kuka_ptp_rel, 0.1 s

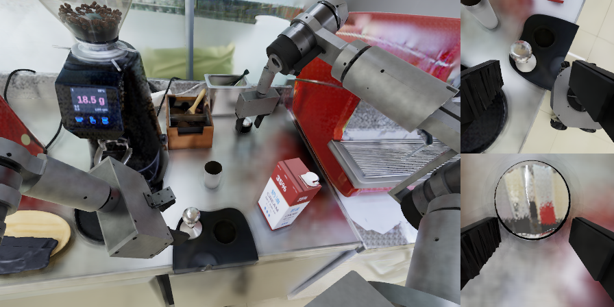R joints 24 73 -118 -58 -123 42 -33, 755 -493 35, 18 -3 -98, -8 -100 1, 72. L joints -4 92 -36 -99 -60 91 -25, 421 -74 158, 4 -50 -86, -100 -8 0, 71. Base. Head -30 48. Camera 210 -26 574, 57 -42 -71, -48 -87 14

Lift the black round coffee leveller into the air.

R: PTP_REL {A1 -1.32, A2 -0.25, A3 -0.43, A4 2.26, A5 0.19, A6 0.95, A7 0.86}
L: GRIP(72.0)
